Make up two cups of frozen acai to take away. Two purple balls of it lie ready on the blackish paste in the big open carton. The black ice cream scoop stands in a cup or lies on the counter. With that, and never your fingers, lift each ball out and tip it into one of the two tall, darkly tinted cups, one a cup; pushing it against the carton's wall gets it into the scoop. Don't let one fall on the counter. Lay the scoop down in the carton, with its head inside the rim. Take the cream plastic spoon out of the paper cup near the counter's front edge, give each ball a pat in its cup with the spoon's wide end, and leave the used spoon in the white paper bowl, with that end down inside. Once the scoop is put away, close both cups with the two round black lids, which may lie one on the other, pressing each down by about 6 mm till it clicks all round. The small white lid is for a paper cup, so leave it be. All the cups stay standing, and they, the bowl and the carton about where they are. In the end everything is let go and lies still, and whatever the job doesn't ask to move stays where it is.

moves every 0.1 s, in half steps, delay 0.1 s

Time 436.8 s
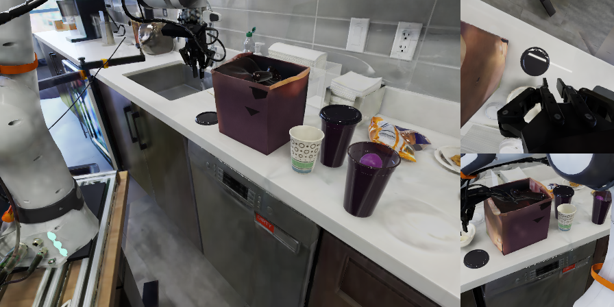C533 R466584496499600501413499548024e423474394

R483582507501516497500
R492546503499510496500
R497520499499508496500
R499502498499506496500
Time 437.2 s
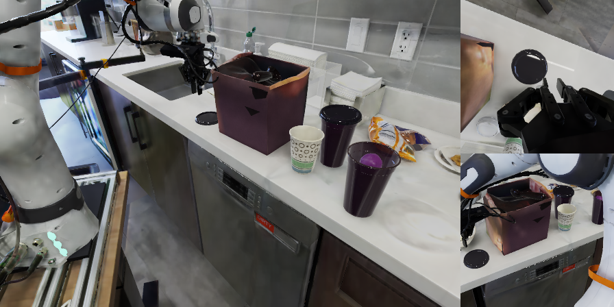C533 R464595498499600500415499553024e427477397

R501494497
R501492497
R502492496
R501492494
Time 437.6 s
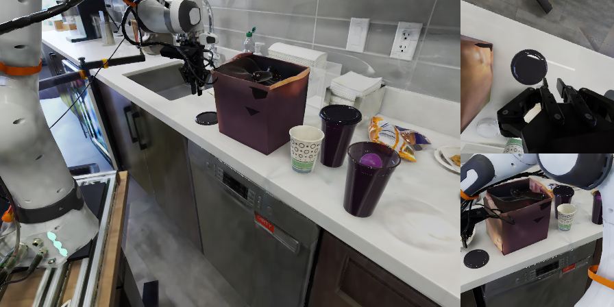C533 R464595498499600500416499554024e427478397

R501492494
R501494494
R498496494
R498500494
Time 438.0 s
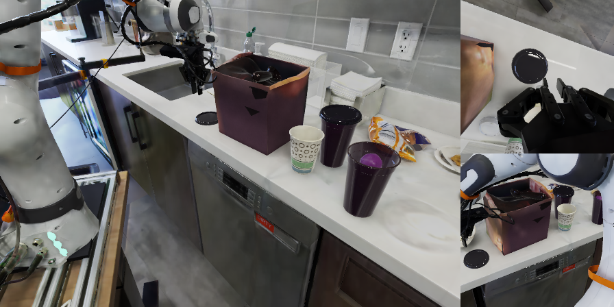C533 R465594498500600500416500555024e426477397

R498500494
R498502497
hold
hold
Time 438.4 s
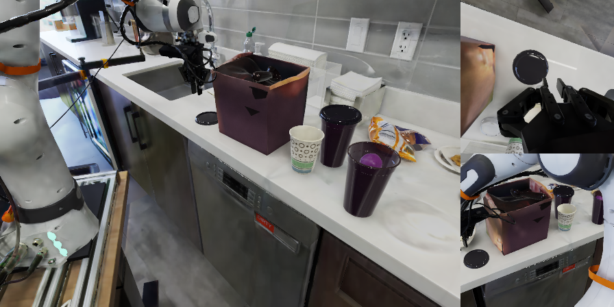C533 R464594497501600500416501555024e426477397

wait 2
R500524500
R501550497
R499572498
R498582501
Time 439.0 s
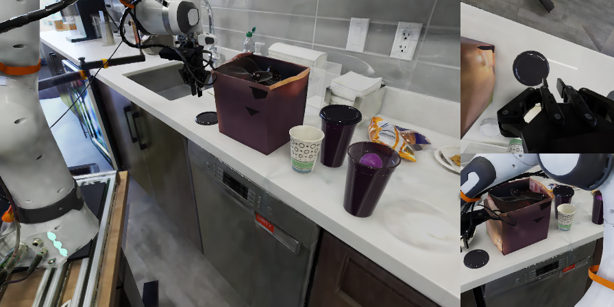C533 R464598496502600500416501555024e427478398

R499568506
R498560508
R501552509
R501544509
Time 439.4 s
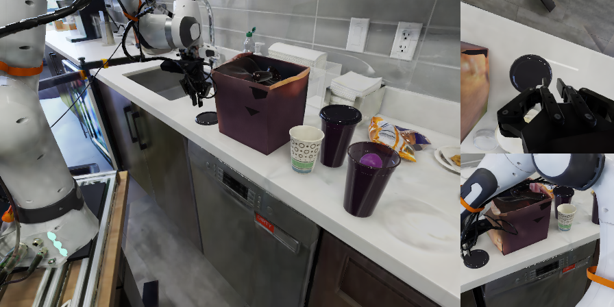C533 R464607495501600500416501554024e429480400

R501540509
R499536510
R499528510
R499526510
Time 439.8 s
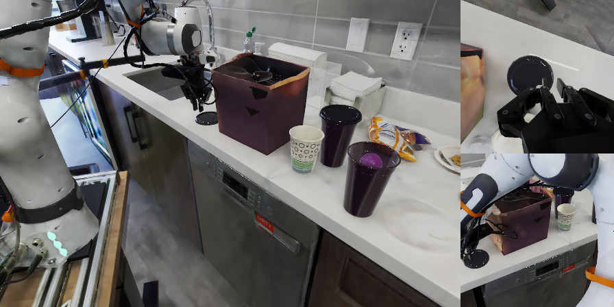C533 R464612495501600500416501554024e431482401

R501526509
R501524509
R501528509
R501528509
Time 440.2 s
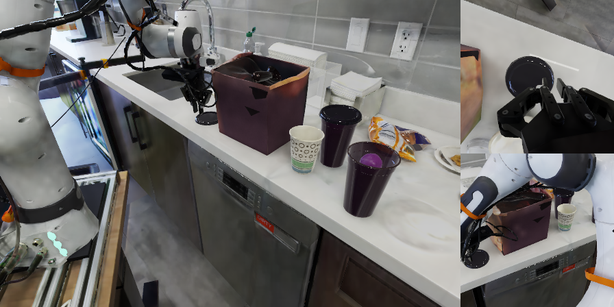C533 R464613495501600500416501554024e432483402

R501528509
R501522509
R501518509
R501514509
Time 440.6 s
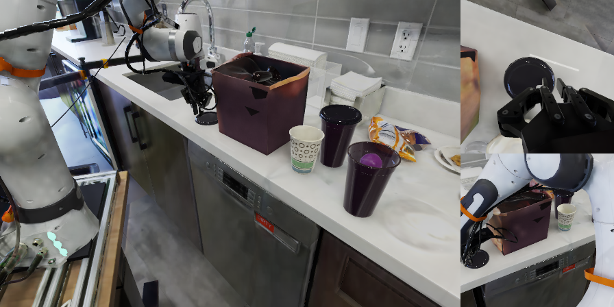C533 R464615495501600500416501554024e433483403

R501512509
R503510508
R504506509
R503506508
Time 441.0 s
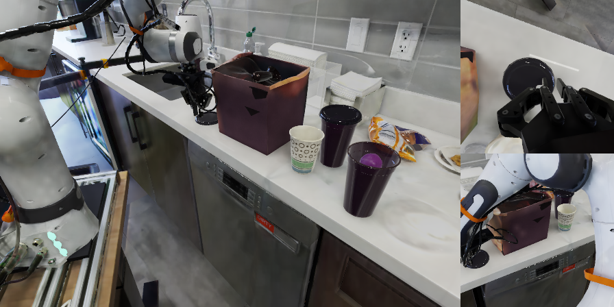C533 R464616496501600500416501554024e433484403

R502506506
R501506504
R500506500
R499506498
